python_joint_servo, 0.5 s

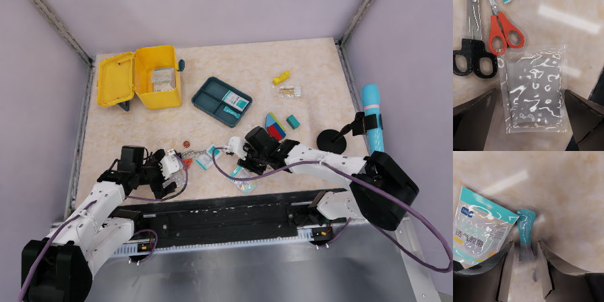R joints 43 82 37 -18 -11 -22, 194 -101 17, 19 45 -87, 92 -39 0, 35. L joints -12 60 21 -29 33 53, 170 204 18, 21 -60 -77, -94 -33 0, 92. Camera -36 -3 840, 34 -1 -94, -8 -100 -2
right.servo_j([0.745, 1.435, 0.647, -0.311, -0.188, -0.381])
right.gripper.move(0.035)
left.servo_j([-0.201, 1.041, 0.371, -0.500, 0.581, 0.921])
left.gripper.move(0.092)

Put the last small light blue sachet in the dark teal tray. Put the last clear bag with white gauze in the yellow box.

right.servo_j([0.744, 1.438, 0.640, -0.303, -0.188, -0.381])
right.gripper.move(0.000)
left.servo_j([-0.204, 1.037, 0.365, -0.503, 0.578, 0.918])
left.gripper.move(0.039)
